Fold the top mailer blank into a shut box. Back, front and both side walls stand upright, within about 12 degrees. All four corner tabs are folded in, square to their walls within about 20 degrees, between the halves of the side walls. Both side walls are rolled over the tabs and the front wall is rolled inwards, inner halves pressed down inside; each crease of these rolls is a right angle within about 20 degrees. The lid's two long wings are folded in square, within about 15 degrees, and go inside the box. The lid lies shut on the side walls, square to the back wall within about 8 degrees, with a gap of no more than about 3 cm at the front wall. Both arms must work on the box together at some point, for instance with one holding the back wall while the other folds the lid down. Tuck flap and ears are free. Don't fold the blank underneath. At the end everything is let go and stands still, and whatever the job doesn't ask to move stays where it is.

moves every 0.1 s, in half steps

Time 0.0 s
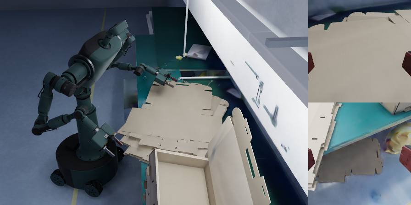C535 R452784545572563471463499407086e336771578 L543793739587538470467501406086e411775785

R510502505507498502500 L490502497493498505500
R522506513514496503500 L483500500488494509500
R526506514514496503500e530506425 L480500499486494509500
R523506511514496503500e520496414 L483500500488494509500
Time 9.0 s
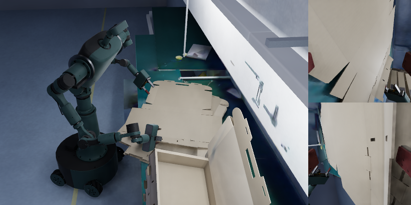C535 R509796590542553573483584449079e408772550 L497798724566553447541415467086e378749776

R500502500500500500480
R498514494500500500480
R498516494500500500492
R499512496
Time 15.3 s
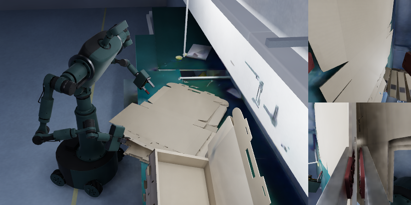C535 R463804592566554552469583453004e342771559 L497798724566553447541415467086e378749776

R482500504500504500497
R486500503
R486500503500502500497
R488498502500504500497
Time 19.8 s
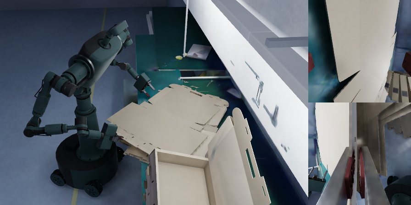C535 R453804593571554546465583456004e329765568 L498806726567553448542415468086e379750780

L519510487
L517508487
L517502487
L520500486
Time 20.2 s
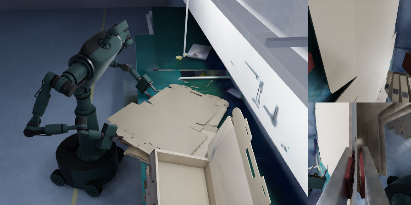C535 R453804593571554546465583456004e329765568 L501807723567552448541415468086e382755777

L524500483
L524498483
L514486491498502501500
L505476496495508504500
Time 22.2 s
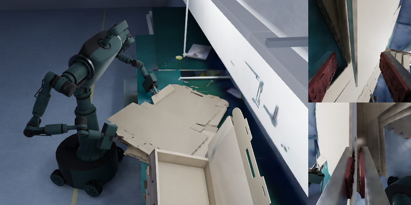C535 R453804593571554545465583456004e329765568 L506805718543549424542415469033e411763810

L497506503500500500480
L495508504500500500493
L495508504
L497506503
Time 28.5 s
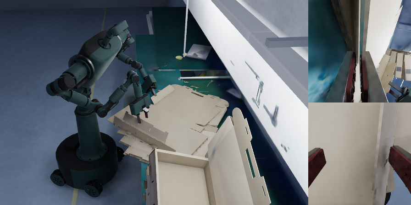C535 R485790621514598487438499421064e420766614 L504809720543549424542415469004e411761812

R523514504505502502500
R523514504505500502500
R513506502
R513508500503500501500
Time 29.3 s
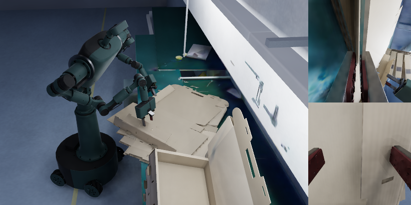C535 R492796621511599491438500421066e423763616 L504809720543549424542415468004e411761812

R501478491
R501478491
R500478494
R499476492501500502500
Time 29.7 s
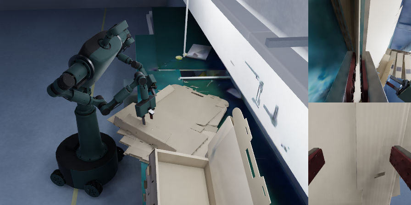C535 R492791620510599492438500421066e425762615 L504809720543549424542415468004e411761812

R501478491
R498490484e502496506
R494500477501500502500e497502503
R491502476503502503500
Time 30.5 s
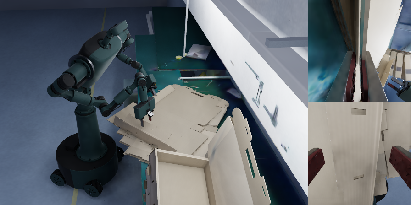C535 R490789612508599494439500421066e426762613 L504809720543549424542415468004e411761812

R494502477
R494502477503500501500
R493502475
R492502473501502502500e499502498
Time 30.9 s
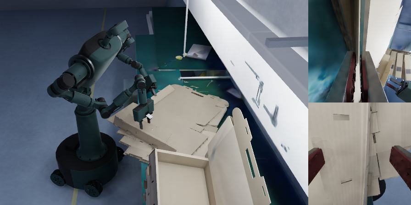C535 R488789606506600495439500421066e426764610 L504809720543549424542415468004e411761812

R492502477e500500500
R496514489
R499524496
R499528498
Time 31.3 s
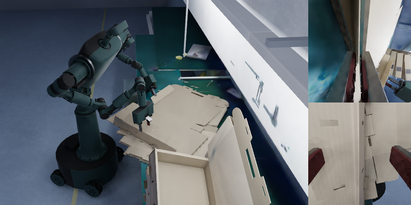C535 R487791603506600496438501421066e425765610 L504809720543549424542415468004e411761812

R500522500
R500520500
R500522500
R500522500
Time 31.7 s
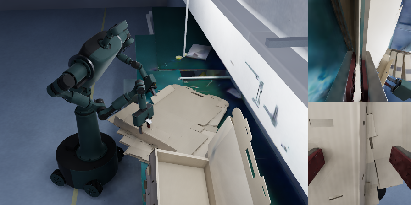C535 R487796603506600496438501421066e423766610 L504809720543549424542415468004e411761812

R500520500
R498516501
R498514501501500502486
R500514500501500502486
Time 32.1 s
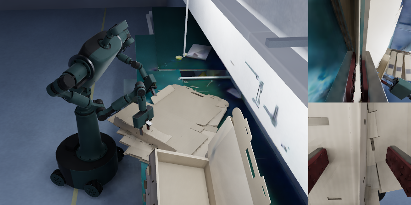C535 R487800604506600496439500421055e421768609 L504809720543549424542415468004e411761812

R502512499500500500495
R500512500
R500512500
R500510500
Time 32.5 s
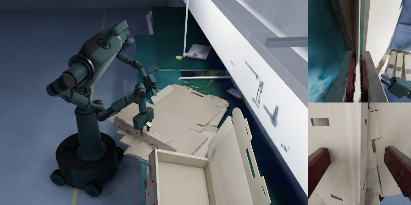C535 R488803603506600496439500421053e420768609 L504809720543549424542415468004e411761812

R500508500
R499506498500502500484
R499506498500502500484e495498510
R499508498500500500494e495500510
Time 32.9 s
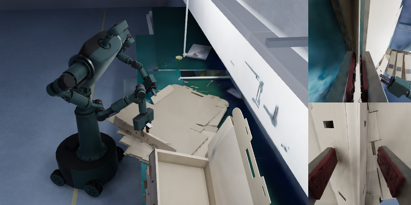C535 R488804603506600496438500421040e420768610 L504809720543549424542415468004e411761812

R498508501
R497508499
R499506498
R499506498
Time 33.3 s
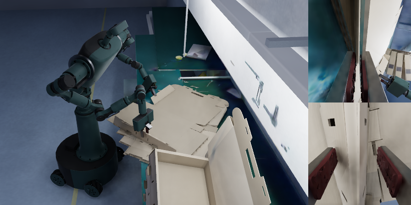C535 R487805603506600496439501421039e419769610 L504809720543549424541415468004e411761812

R500506500
R499506498500500500480
R497504497500500500480
R497502497500502500473
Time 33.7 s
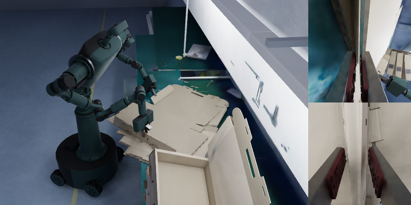C535 R487807602506600496438500421018e418769610 L504809720543549424541415469004e411761812

R497502497500502500479
R500502500500500500487
R503502501500500500488
R501500502502500499488
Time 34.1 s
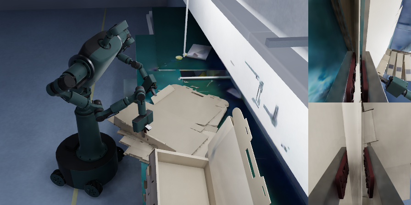C535 R486807602506600495438499422013e418769610 L505809720543549424541415469004e411761812

hold
hold
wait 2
L500500500500500500519
L501500502500500500519
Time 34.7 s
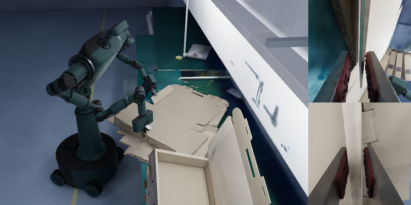C535 R486807602506600495438500422013e418769610 L504809720543549424542415469017e411761812

L501500502502500499509
hold
hold
hold
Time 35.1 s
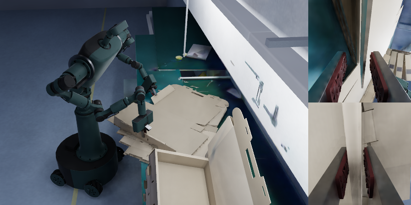C535 R486807602506600495438500422013e418769610 L504809720543549424542415468021e411761812

L504500499500502500517
L505500496500504500517
L507500495
L508500497
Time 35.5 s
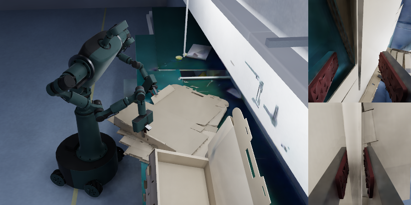C535 R486807602506600495438500422013e418769610 L505808719542549424541415468038e413761813

L509500497
L509500495
L505500496500500500479
L500500500500500500479
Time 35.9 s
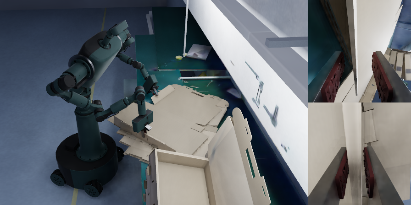C535 R486807602506600495438500422013e418769610 L507809718542549423541415468023e415763812

L498500501500500500492
hold
hold
hold
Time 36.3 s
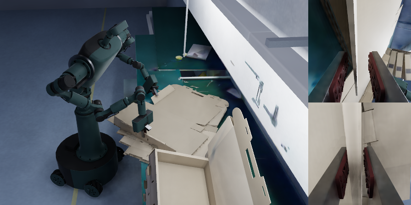C535 R486807602506600495438500422013e418769610 L507809718542549423541415468018e415763812

L500500500500500500482
L500500500500500500482
hold
hold
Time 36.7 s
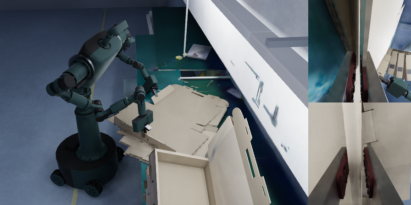C535 R486807601506600495438500422012e417770610 L507810719542550424542415467004e415763812

hold
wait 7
R499502504490502489514 L510496498503502497497
R498502507480506475510 L519490499506506493497
R499502503491508486513 L525490497504508494497
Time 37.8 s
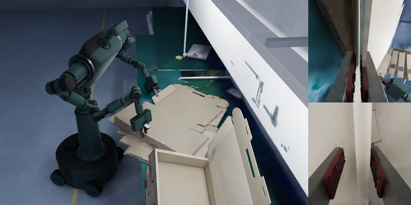C535 R486807603515598488436500423026e412771612 L509809718541550424540415465004e418764813

R499502496503510503507 L527492499504510494497
R502500493507510506500 L527494499504510494497
R501500496507510506500 L527494499504510494497
R501498497504508505500 L519494499502508495497
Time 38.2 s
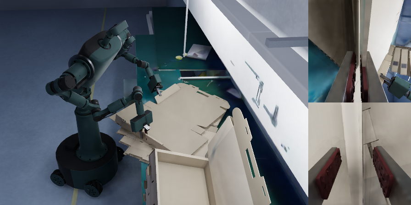C535 R486808602510599491431500428031e414771612 L514807718537551422535415461004e428764817

R502498495504508505505 L518494498502508495497
R501500491507510506505 L525494497504510494497
R503500490507510506500 L528492496504512494497
R503500490507510506500 L528492496504512492497
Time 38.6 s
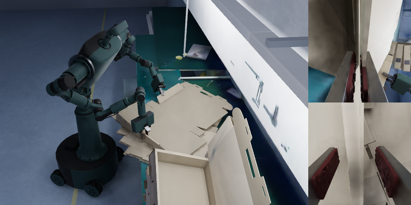C535 R486808600505600495426500433035e418769611 L519806717533552421529415456004e438763820

R502500493506508504500 L520494497504508494497
R501500491506508504500 L519494495504506494497
R500500489508510505500 L525492493504510492497
R502498489509510507500 L526492495504512492497
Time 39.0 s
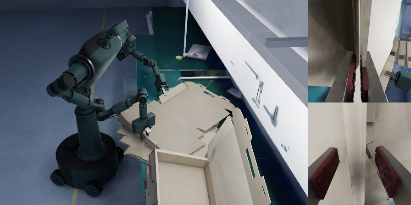C535 R487807599501600500422501438035e421768609 L524805716530553420522415452004e447762822

R502500487509510507500 L526492495504510492497
R500500489506508504500 L519494495502508495497
R498500490506508504500 L519492493502508493497
R498500490508510505500 L523490492503510490497
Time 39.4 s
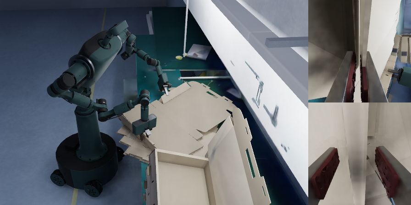C535 R486808596497600506418501443035e424767607 L528804715527553419516415449004e455760824

R500498487508510505500 L527490492505512492497
R500498487508510505500 L527490492505512492497
R499500492506508504500 L519492493502508493497
R496502489504508505489 L516492492502508493497
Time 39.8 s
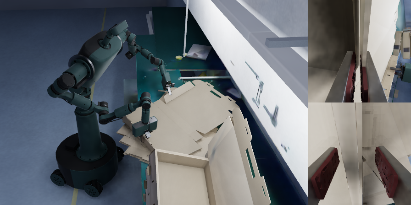C535 R486808594493599512414501449032e426768600 L533802713524553419508416447004e464758824

R491500488507510506489 L522490490503510490497
R491500486508510504495 L526488488504512488497
R493500486508510504500 L523488487504512488497
R495500491506508504500e495506457 L518490491502508493497
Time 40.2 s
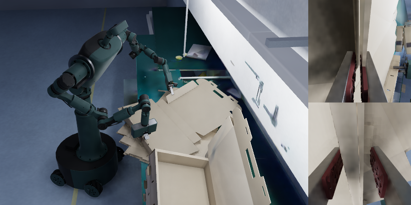C535 R484808593491598518410500456026e425770590 L537800711521553418497417445004e472757823

R492500496503508503486 L516490490503508490497
R487500500503510503487 L519488487503512486497
R484500502503512501495 L520486484503512486497
R484500504503512501500 L520486484503512486497
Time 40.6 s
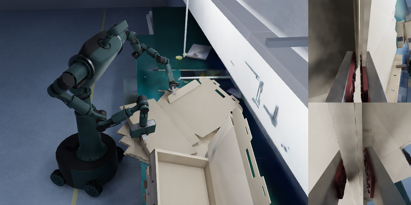C535 R482807592492597521407500463014e424771588 L541798708519554418486419444004e477755821

R483502506501510502487 L518486485503512484497
R482502509500512500487 L517484483503512484497
R481500511500514500490 L517484483505514483497
R483500511500510500490 L516486486503512486497
